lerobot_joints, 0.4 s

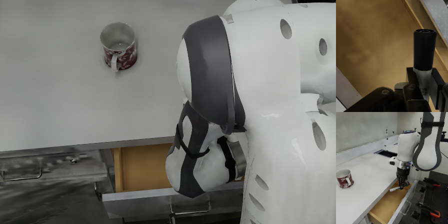R joints -1 22 -5 -161 -16 185 -39, 349 -11 4, 2 -1 -100, -75 66 -2, 16. Camera -46 164 1058, 46 -10 -88, -22 -98 0
{"j1.pos": -0.8, "j2.pos": 22.4, "j3.pos": -4.7, "j4.pos": -160.9, "j5.pos": -15.7, "j6.pos": 185.3, "j7.pos": -39.5, "grip.pos": 18}

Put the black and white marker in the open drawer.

{"j1.pos": -0.2, "j2.pos": 44.3, "j3.pos": -4.3, "j4.pos": -148.5, "j5.pos": -11.3, "j6.pos": 195.5, "j7.pos": -32.0, "grip.pos": 0}
